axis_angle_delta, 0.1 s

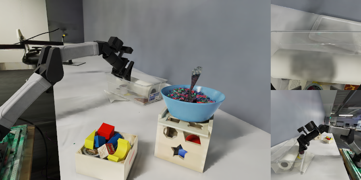R 578 247 96, 74 27 -62, 35 -94 0, 62. Camera 213 -621 361, 42 85 -32, 90 -43 5

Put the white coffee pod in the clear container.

position: -0.3 -0.1 2.3; rotation: 0.43 -0.89 0.17 2.3; gripper: 6.3
